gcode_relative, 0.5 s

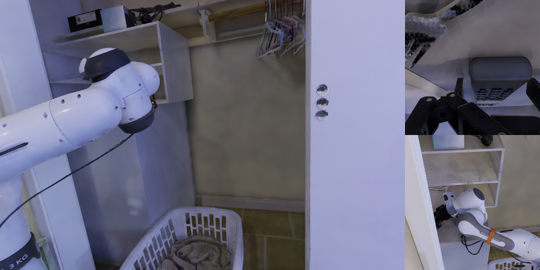R 412 534 822, -22 72 -66, -96 -28 2, 77. Camera 63 -589 835, 69 69 -20, 69 -72 -10

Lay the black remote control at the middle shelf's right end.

G91 G1 X0.3 Y0.2 Z-1.8 A-0.2 B-0.2 C0.2 S14.1
